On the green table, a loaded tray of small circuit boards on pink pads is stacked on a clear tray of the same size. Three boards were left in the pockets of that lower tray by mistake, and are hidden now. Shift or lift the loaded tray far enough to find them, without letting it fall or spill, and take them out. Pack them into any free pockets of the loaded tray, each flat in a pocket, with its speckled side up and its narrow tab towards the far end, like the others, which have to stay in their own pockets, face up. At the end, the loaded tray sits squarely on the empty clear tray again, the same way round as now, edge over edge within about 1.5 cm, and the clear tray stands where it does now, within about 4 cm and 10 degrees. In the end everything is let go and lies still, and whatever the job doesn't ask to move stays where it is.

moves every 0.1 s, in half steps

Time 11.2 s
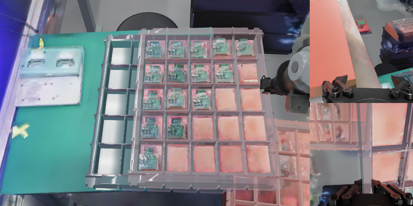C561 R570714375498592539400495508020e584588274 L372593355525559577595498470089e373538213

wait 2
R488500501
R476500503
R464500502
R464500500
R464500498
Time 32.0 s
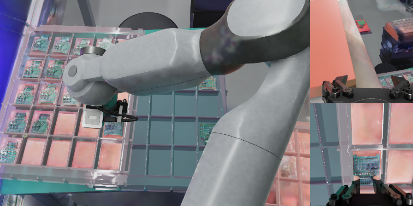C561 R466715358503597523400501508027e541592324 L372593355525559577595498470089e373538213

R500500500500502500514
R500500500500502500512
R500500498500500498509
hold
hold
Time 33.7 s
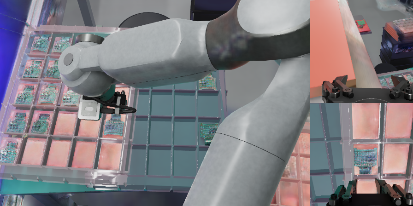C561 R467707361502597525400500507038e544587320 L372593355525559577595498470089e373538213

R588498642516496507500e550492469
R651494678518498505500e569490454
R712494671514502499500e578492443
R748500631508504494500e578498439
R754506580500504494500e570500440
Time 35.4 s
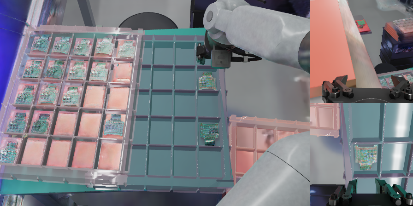C561 R533713398501595532400500504038e564587305 L372593355525559577595498470089e373538213

R500524496
R498524498
R500526496
R500522498
R500520498e487500513
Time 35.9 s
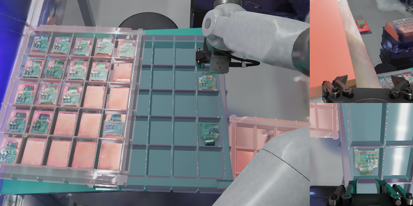C561 R533718398501595532400500504038e563588307 L372593355525559577595498470089e373538213

R500518498e485498513
R500516498
R498512500
R498514498
R498514498
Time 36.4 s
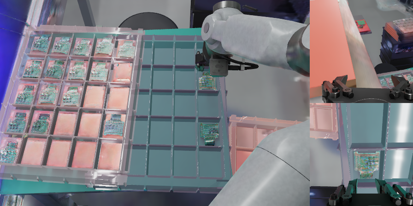C561 R533721398501595532400500504038e561589309 L372593355525559577595498470089e373538213

R500514498
R500512498
R500512500
R498512500
R498512500
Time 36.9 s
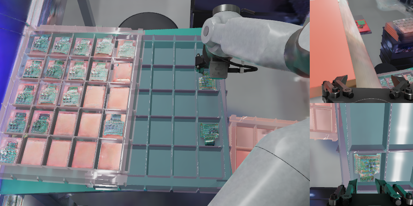C561 R533723398501595532400500505038e561590310 L372593355525559577595498470089e373538213

R498512500
R498512500e487500509
R498512500e487500511
R500510498
R500506500
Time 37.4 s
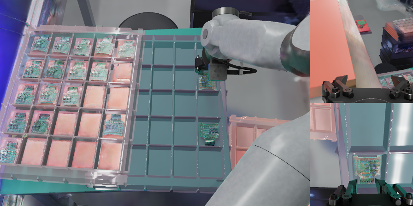C561 R533725398501595532400500504038e559590311 L372593355525559577595498470089e373538213

R500504498
hold
hold
R498502500500500500478
R498502500500500500478
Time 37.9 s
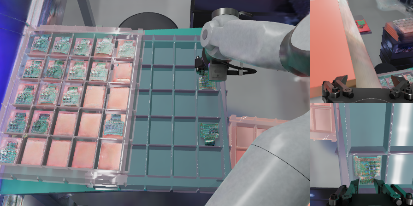C561 R533725398502595532400500504030e559590312 L372593355525559577595498470089e373538213

R500502498498500500484
R500500500498500500489
R500500500500500500490
R500500500500500500490
R500480500
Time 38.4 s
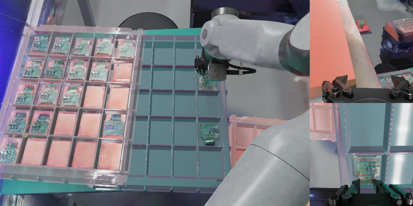C561 R533725397502595531400500504027e559589311 L372593355525559577595498470089e373538213

R504458500
R504428506
R504416506
R500422506
R500434506
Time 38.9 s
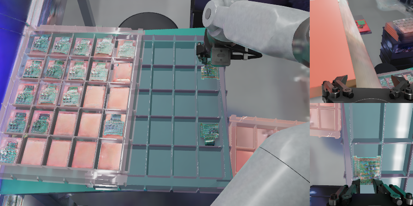C561 R533710398502595531400501504027e561582306 L372593355525559577595498470089e373538213

R502462502e495472490
R502484504e492482498
hold
hold
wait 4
R485496509502500498490e494502506
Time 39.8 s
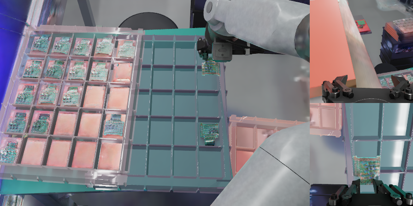C561 R533706398502595531400501505027e559580307 L372593355525559577595498470089e373538213

R446494529506498496490e476508527
R383492549508498496490e455520551
R329496550506498496490e434536570
R290504531504500500490e419550579
R274514500498500504490e415558575
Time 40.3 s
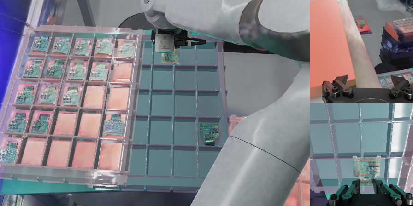C561 R500705407506593536400504507027e547586318 L372593355525559577595498470089e373538213

R285520471492500506490e418562565
R322518459490502507490e431556550
R384514463492502506490e456538529
R449508483e481518513
R488504497
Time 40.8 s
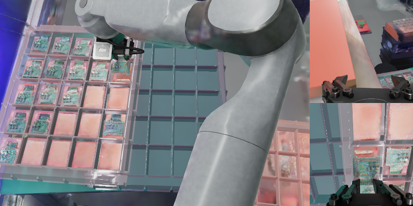C561 R470708401504595531400501509027e535595328 L372593355525559577595498470089e373538213

hold
hold
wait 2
R498506500
R498512500
R498514500
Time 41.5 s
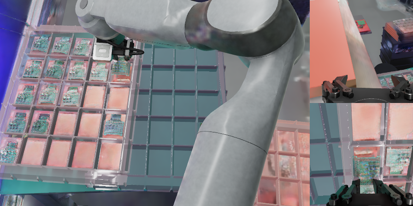C561 R470709401503595531400501509027e535596328 L372593355525559577595498470089e373538213

R498514500
R498512500
R498512498
R500510500
R500510500
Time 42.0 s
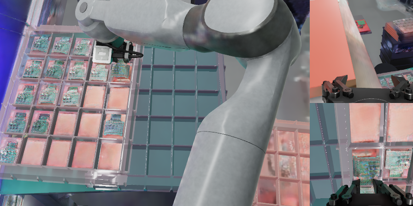C561 R469711401503595531400500509027e534597328 L372593355525559577595498470089e373538213

R502512500
R502512500
R502512500
R500512500
R500512500
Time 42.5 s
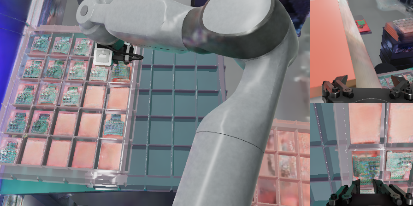C561 R469713401503595531400500509027e533599329 L372593355525559577595498470089e373538213

R502514500
R502512500
R502508498
hold
hold
hold
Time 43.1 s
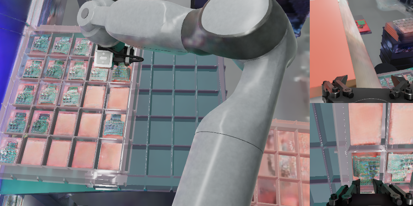C561 R469715401503595531400501509027e533600329 L372593355525559577595498470089e373538213

R500502500500498500514
R500502500500498500512
R502502498500498500509
R500500498
R502500500
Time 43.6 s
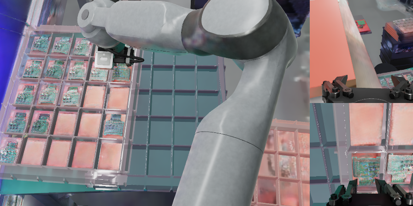C561 R469715401503595531400500508038e533599329 L372593355525559577595498470089e373538213

hold
hold
R502482502
R500464502
R498450502
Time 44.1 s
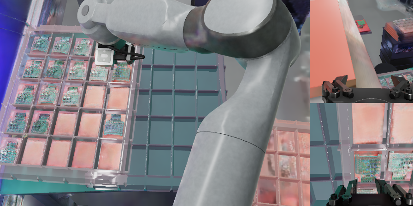C561 R470712401503595531400501508038e534598328 L372593355525559577595498470089e373538213

R494448502
R496468502501530510500
R496486502503560520500
R496500496502584530500
R494504492502598536500
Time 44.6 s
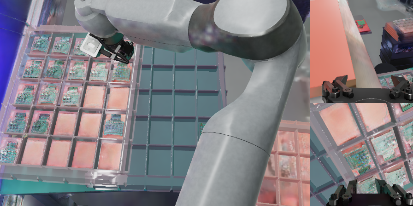C561 R470706402504595532418485554038e536598327 L372593355525559577595498470089e373538213

R494504492500602536500
R494504492500602536500
R492502496502602538500
R494504496502602538500
R515490511506620532500e359310487
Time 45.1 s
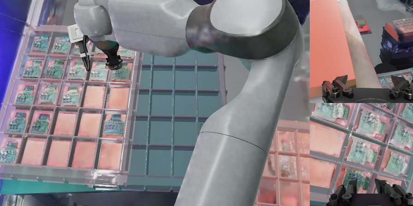C561 R464709397496596527481472594038e534596328 L372593355525559577595498470089e373538213

R533482522508648535500e361336483
R550480527508674539500e377366480
R564480532506696540500e411404485
R576480531504704540500e437434486
R581484523499708542500e466464492
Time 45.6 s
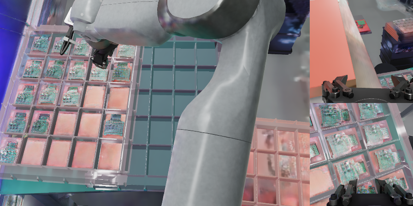C561 R460708399490595531545476586038e523582327 L372593355525559577595498470089e373538213

R581488513496674530500e478476495
R580496501493638520500e486484497
R569500488491598509500
R547502483492556502500
R510500493498514500500
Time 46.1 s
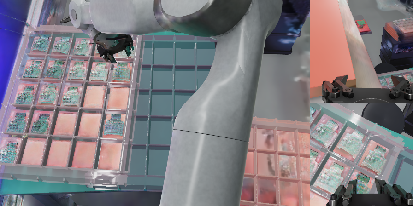C561 R470707400502595532591485538038e521580327 L372593355525559577595498470089e373538213

hold
hold
hold
hold
R526494498500502498500e512492493
R599484486498510494500e548470475
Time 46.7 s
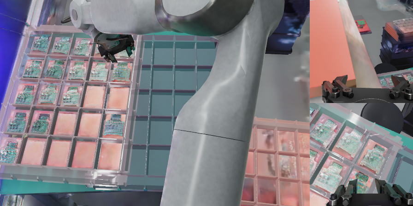C561 R473706399503595532591485537038e524578324 L372593355525559577595498470089e373538213

R693474464498524492500e593446446
R753472421496534494500e632434412
R759480367490540499500e651438383
R715498321485542509500e655456363
R645518296483540519500e645482357
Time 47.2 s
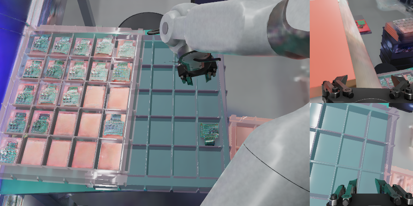C561 R527703370512597522598486511038e553566302 L372593355525559577595498470089e373538213

R570530300482534527500e624506365
R514528337486524527500e595518390
R488518397493514520500e558518429
R489508457497506510500e526510470
R496502492
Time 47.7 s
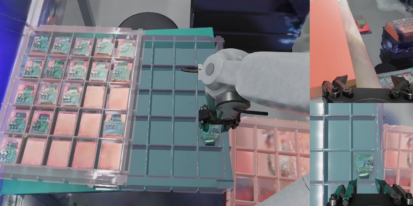C561 R531708342500599512600500497038e570568283 L372593355525559577595498470089e373538213

hold
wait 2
R500512500
R498524502
R498532500
R496530500
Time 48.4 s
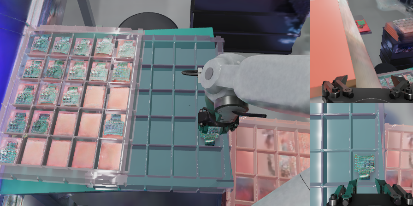C561 R531712342500599513600501496038e570570285 L372593355525559577595498470089e373538213

R498524500
R498522500
R498520502
R498520500
R500518502
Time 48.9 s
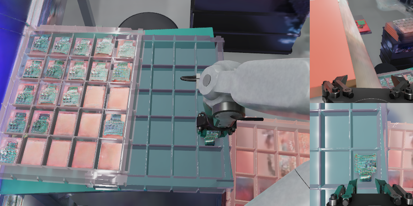C561 R530717342499599512600501496038e570573288 L372593355525559577595498470089e373538213

R500518502
R500516502
R498514500
R498512502
R498510502e508516502
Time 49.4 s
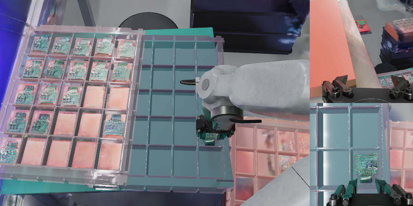C561 R530721342500599512600501496038e570575291 L372593355525559577595498470089e373538213

R500510502e510516501
R498512500
R500512500
R500510500
R500510502
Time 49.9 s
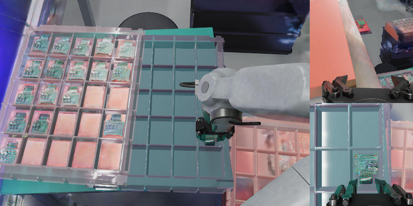C561 R530723342500599512600501496038e571578292 L372593355525559577595498470089e373538213

R500510502
R500510502e508516500
R500510502e510518501
R498512500
R500510498
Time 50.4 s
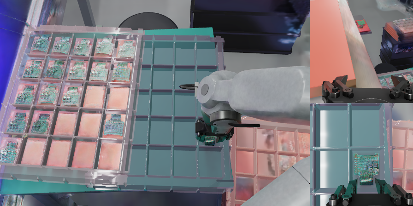C561 R530725342500599512600501496038e572580292 L372593355525559577595498470089e373538213

R500504500
hold
hold
hold
R500500502500500500478
R500500502500500500478
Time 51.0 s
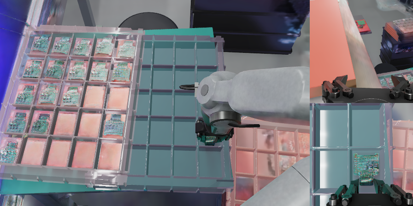C561 R530726342500599512600501496029e572580292 L372593355525559577595498470089e373538213

R500500500500500500485
R500500500500500500490
R500500500500500500490
R500500500500500500490
R500474498
R502448496
R502420500
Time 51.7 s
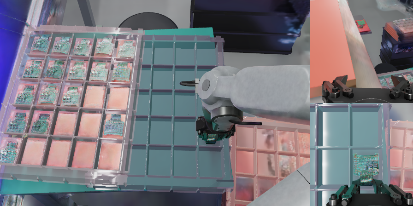C561 R530719341500599511600501496027e573577288 L372593355525559577595498470089e373538213

R502408502
R500414508
R500424508
R502456504502468496490
R502482504502436492490e486474493
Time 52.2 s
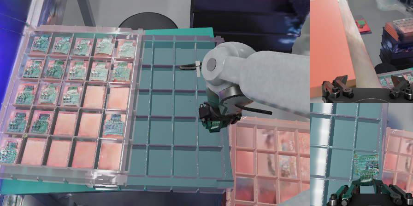C561 R530703342499599513599499513027e573570278 L372593355525559577595498470089e373538213

R498498500501412490490e471464508
R506498496499396484490
R508500494499390482490
R508500493497384482490e443444521
R506500492497376482490e422430527
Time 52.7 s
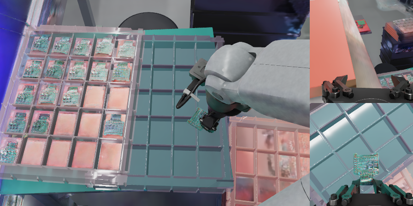C561 R529703344497599514552490585027e566562281 L372593355525559577595498470089e373538213

R515498489497374478490e422436525
R517498487497378478490e441456518
R515500491497388480490
R510500495499394482490
R508500496499394484490
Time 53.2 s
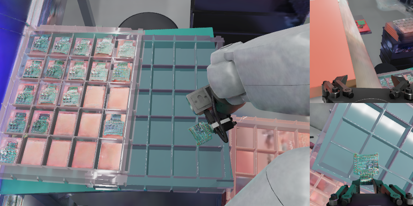C561 R530703343499599512447490584027e553552285 L372593355525559577595498470089e373538213

R508500496499404486490e498498500
R510500499499414488490e512506495
R500500502500454494490
R500498504502492498490
hold
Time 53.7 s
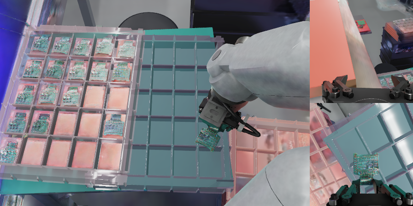C561 R531703343501599512414495551027e553552285 L372593355525559577595498470089e373538213

hold
R494498504498498500490e496500504
R475498511496492498490e485502521
R447500523494486496490e469504542
R414504525492480494490e454510563
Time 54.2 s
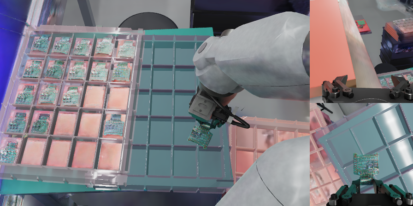C561 R524703345502600509411498545027e549553291 L372593355525559577595498470089e373538213

R383510521488472493490e443518579
R351516507484468497490e435528586
R330520492484466501490e431538588
R321520471482466503490e429544584
R325518453482468505490e433548576
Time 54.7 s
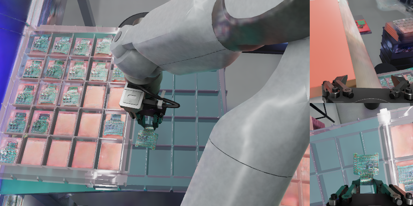C561 R486706344503600496402504521027e535561310 L372593355525559577595498470089e373538213

R341514446484472507490e440548562
R375510448486478507490e453540547
R422506465490486505490e470526528
R467504484496494502490e485512513
R492502496
